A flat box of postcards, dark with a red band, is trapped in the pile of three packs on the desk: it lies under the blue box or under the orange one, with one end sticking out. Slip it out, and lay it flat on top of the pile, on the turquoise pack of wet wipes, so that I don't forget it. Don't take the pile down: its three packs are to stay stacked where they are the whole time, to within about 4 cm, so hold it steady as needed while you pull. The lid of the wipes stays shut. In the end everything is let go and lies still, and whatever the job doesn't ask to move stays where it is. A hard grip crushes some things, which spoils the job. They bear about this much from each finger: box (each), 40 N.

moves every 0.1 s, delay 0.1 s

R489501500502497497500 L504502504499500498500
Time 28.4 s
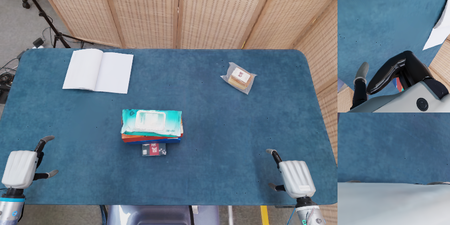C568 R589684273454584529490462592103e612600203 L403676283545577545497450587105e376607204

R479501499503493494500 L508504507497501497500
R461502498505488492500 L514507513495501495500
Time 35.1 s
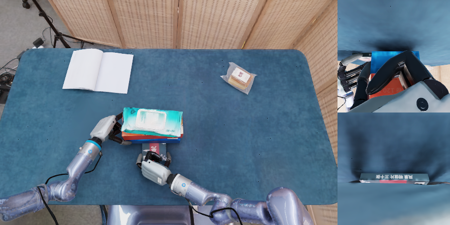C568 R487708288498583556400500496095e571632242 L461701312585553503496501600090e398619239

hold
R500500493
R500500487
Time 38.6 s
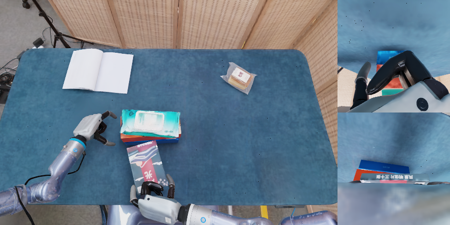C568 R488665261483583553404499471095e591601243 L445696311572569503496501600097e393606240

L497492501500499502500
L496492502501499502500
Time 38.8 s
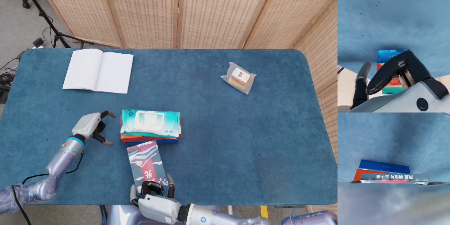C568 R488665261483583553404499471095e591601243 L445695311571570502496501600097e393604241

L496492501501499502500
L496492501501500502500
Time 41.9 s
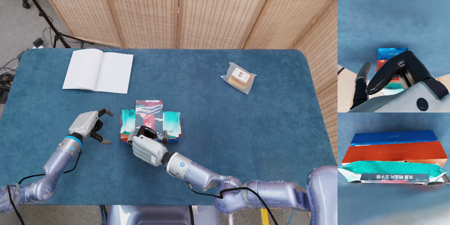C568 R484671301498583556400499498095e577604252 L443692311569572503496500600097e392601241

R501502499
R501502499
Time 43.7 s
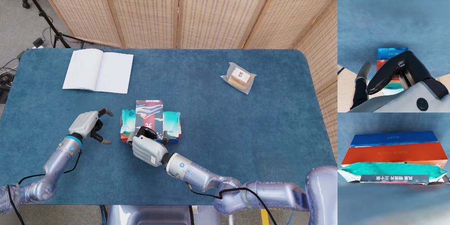C568 R484671300499583556400499499096e577605252 L443692311569572503496500600097e392601241

R500484484
R500481478
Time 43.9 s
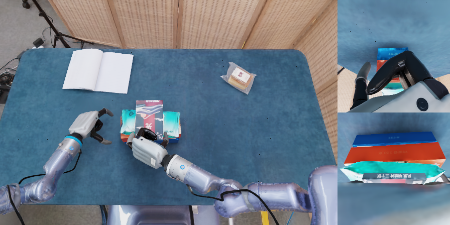C568 R484669298499583556400499499096e577603252 L443692311569572503496500600097e392601241

R500484477
R501489482
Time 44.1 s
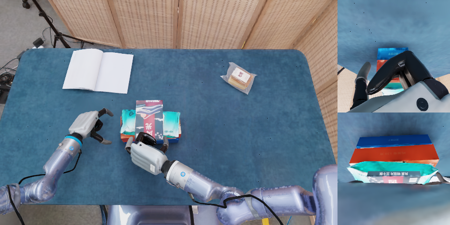C568 R484665293499583556400499499096e578601253 L443692311569572503496500600097e392601241

R501492486
R500494489
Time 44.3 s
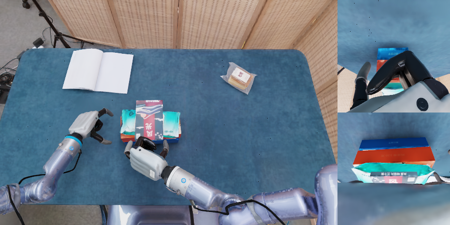C568 R484663290499583556400499499096e578599253 L443692311569572503496500600097e392601241

R500495492
R500497494
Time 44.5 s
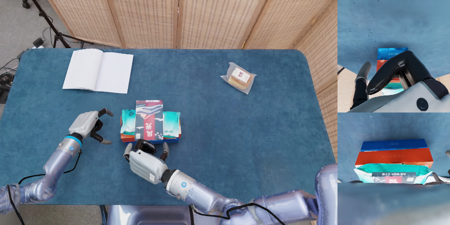C568 R484662288499583556400499499096e578599253 L443692311569572503496500600097e392601241

R500497494
R500497493
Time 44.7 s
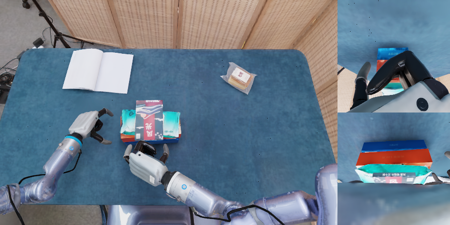C568 R485661286499583556400499499096e578599253 L443692311569572503496500600097e392601241

R500497493
R500497494
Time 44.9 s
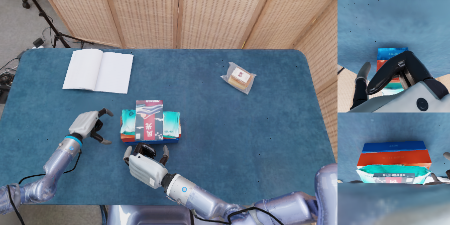C568 R485661285499583556400499499096e577598253 L443692311569572503496500600097e392601241

R500498496
R500499498
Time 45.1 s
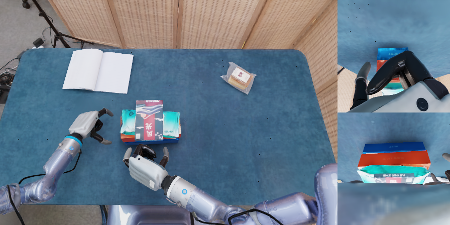C568 R485660284499583556400499499096e577598253 L443692311569572503496500600097e392601241

hold
hold
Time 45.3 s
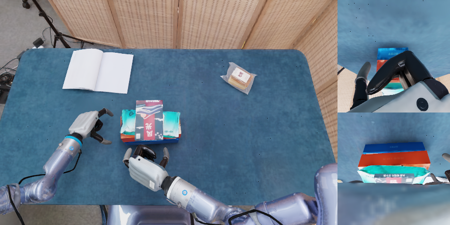C568 R485660284499583556400499499096e577598253 L443692311569572503496500600097e392601241

hold
hold
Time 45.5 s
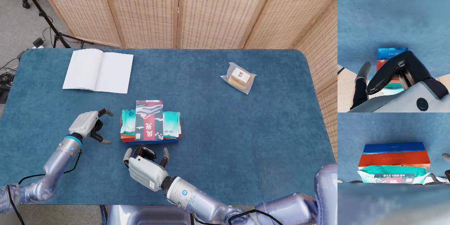C568 R485660284499583556400499499096e577598253 L443692311569572503496500600098e392601241

hold
hold
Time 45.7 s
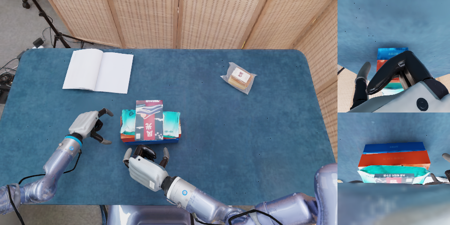C568 R485660284499583556400499499096e577598253 L443692311569572503496500600098e392601241

hold
hold
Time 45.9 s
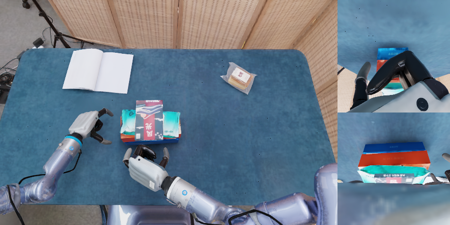C568 R485660284499583556400499499096e577598253 L443692311569572503496500600098e392601241

hold
hold
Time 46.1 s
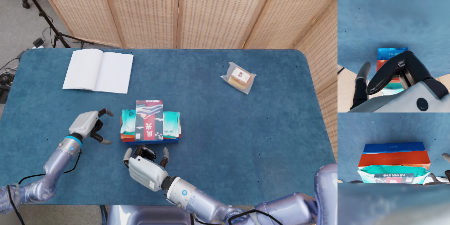C568 R485660284499583556400499499096e577598253 L443692311569572503496500600098e392601241

hold
hold
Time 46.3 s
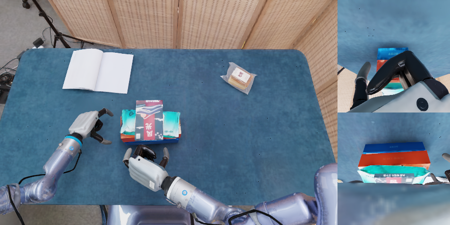C568 R485660284499583556400499499096e577598253 L443692311569572503496500600098e392601241

hold
hold
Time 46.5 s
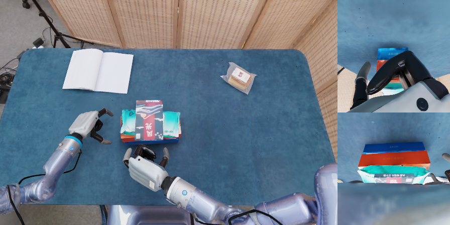C568 R485660284499583556400499499096e577598253 L443692311569572503496500600098e392601241

done
